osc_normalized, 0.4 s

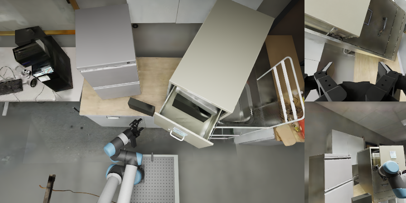R 358 -70 455, 64 -68 -37, -53 -4 -85, 85. Camera 120 -141 1720, 30 0 -95, 0 -100 0

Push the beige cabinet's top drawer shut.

[-0.257, -0.327, 0.387, -0.128, -0.348, -0.289, -1.00]
